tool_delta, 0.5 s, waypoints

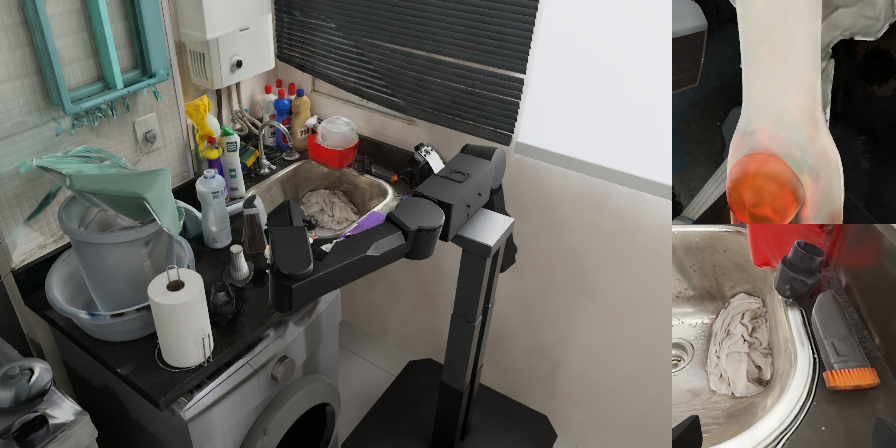R 245 1009 1793, -62 34 70, 73 -5 68, 70. L -170 994 1324, -37 87 34, 51 49 -71, 42. Camera 1097, 0 56 83, 100 0 0

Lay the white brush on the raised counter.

R500500500500500500501 L479562529492501500458
